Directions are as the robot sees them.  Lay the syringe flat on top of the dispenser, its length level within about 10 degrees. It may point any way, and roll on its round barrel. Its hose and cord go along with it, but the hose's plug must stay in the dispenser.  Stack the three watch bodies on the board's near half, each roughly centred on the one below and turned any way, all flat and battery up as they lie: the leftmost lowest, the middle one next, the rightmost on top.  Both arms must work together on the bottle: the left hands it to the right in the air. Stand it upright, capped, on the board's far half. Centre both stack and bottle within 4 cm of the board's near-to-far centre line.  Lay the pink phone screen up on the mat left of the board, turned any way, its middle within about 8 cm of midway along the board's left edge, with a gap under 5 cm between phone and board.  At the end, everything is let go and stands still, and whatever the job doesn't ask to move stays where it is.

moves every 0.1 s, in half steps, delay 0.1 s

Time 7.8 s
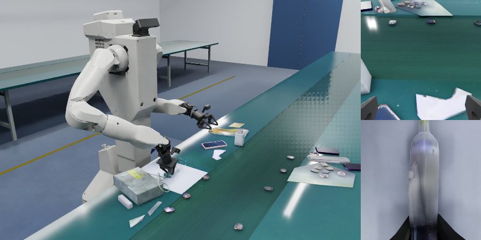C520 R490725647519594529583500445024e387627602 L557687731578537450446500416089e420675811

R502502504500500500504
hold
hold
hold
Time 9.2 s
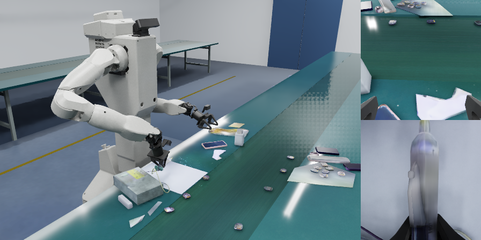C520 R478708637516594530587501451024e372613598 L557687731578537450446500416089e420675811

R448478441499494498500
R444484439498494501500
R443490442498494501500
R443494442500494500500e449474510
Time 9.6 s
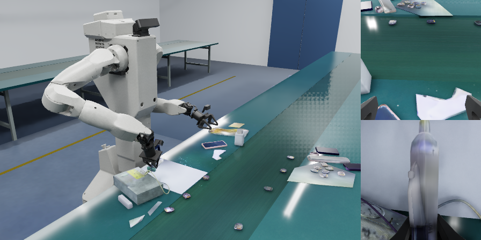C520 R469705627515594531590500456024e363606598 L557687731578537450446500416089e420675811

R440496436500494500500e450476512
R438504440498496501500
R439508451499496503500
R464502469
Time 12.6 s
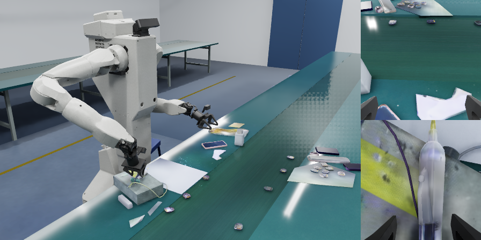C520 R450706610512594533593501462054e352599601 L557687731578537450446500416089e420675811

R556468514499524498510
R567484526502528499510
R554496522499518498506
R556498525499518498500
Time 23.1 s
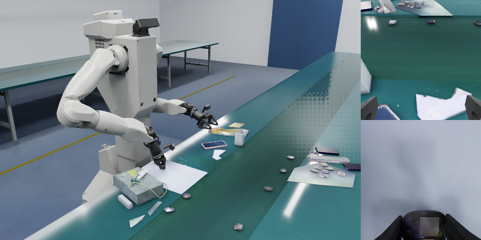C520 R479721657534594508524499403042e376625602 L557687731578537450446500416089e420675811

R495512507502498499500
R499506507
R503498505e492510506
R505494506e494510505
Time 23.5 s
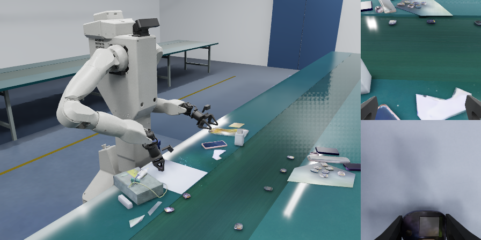C520 R477724657534594508524499403042e376625602 L557687731578537450446500416089e420675811

R502496508
R499498507
R503494505
R504494503
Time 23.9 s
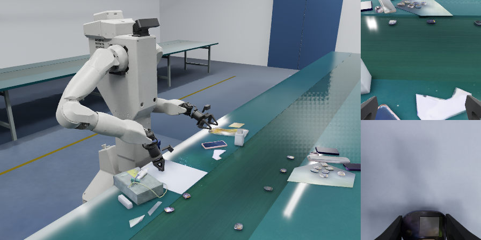C520 R477724657534594508524500403042e375626603 L557687731578537450446500416089e420675811

R501496502
R501498502
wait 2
R500506500
R500512500
R501514502
R503514501
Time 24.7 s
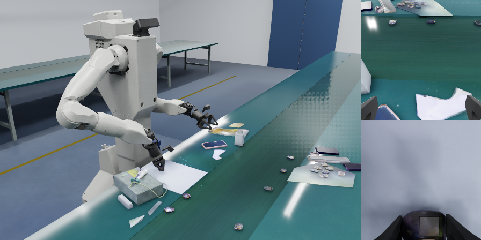C520 R477724658534594509525500403042e375626603 L557687731578537450446500416089e420675811

R503514501
R501514502
R498516501
R498518501
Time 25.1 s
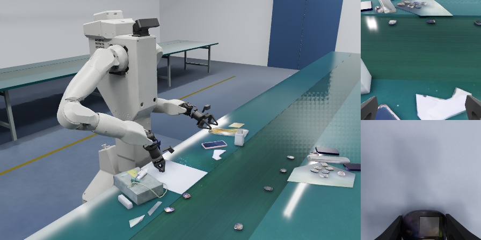C520 R478726658534594508525500403042e376627603 L557687731578537450446500416089e420675811

R500500500
hold
hold
hold
R499502498500500500526
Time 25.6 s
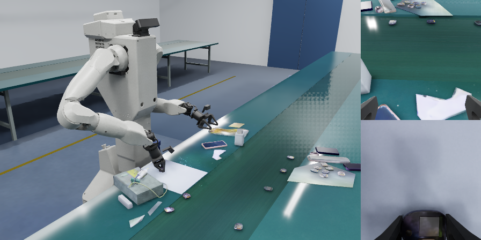C520 R478726658534594509525500403042e376627603 L557687731578537450446500416089e420675811

R500502500500500500526
R498502501500500500518
R497502504
R497502504
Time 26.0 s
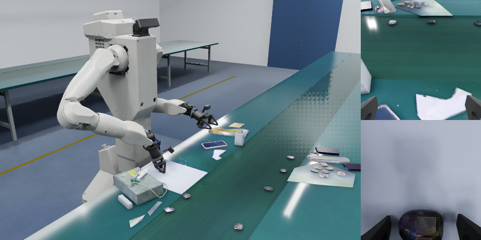C520 R479726657535594508525499403065e376627603 L557687731578537450446500416089e420675811

R497502504
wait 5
R504482491500502500500
R509462482501504502500
R524458454500510500500
R540460428496512497500
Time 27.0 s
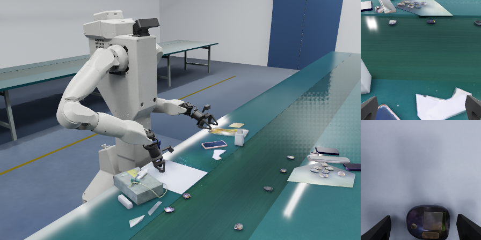C520 R478724658533594510523502403066e376626603 L557687731578537450446500416089e420675811

R536472434494510496500
R530484435496512500500
R532486432498514501500
R535488428497514499500
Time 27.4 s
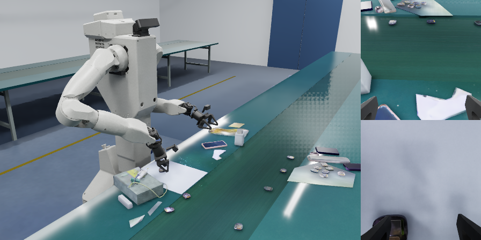C520 R484719647534594507516502401066e376623601 L557687731578537450446500416089e420675811

R542484420495514498500
R545482421497514499500
R540484425497514499500
R540484425497514499500
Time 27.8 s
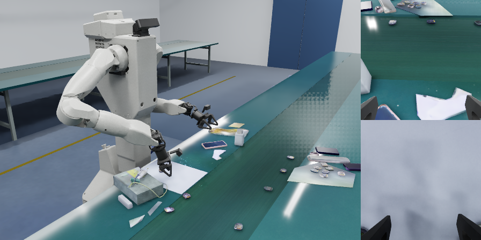C520 R490718634534594503506501400066e378622600 L557687731578537450446500416089e420675811

R542484429497514499500e526486489
R540484430497514499500e529486490
R548478422496514497500
R549478421496514497500
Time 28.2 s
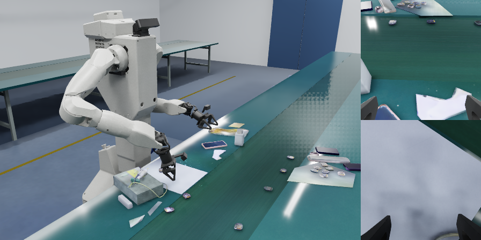C520 R496717622534594500497501400066e382621599 L557687731578537450446500416089e420675811

R541484427497514499500
R541484432497514499500
R543482431497514499500
R540484433497514499500
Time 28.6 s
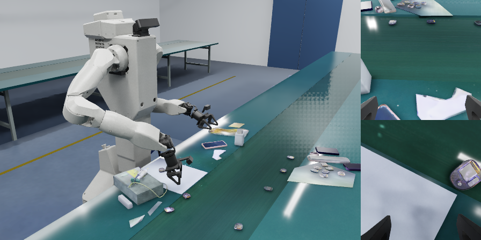C520 R503715609534594496487501401066e386621599 L557687731578537450446500416089e420675811

R535490442497512499500e532488493
R528496454497508499500e529486492
R528492459497506499500
R527488466498506496500
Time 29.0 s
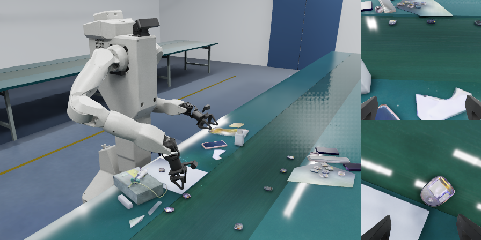C520 R508716599532594493480500402066e391620598 L557687731578537450446500416089e420675811

R516492478
R511498486
R508504489e513490495
R510506488e516492496
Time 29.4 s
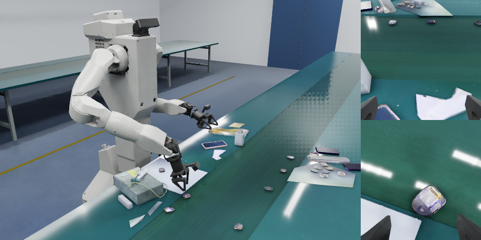C520 R510717596533594493478500402066e393620598 L557687731578537450446500416089e420675811

R512502487499502498500
R517498485
R512504487
R507500492
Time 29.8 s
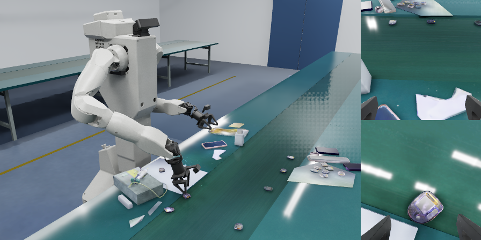C520 R511719595533594493477501403066e395619598 L557687731578537450446500416089e420675811

R504496495
R504494495
R505492493
R505492493
R504492494
R502494495
R502496495
R503496496
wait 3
R498506501500502500500
R497512499
R497514499500504500500
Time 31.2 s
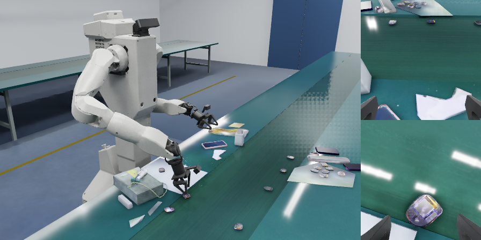C520 R511719594534594492477500403066e396620598 L557687731578537450446500416089e420675811

R496520500
R495520503501504502500
R496518502
R496516502
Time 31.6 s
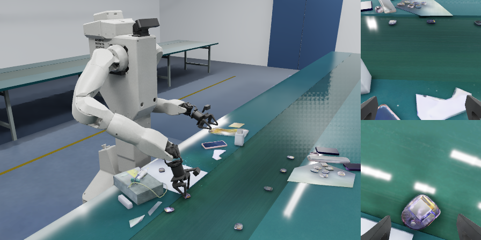C520 R511722594533594491474500403066e396621598 L557687731578537450446500416089e420675811

R497518504
R499518503
R500518504
R500520504
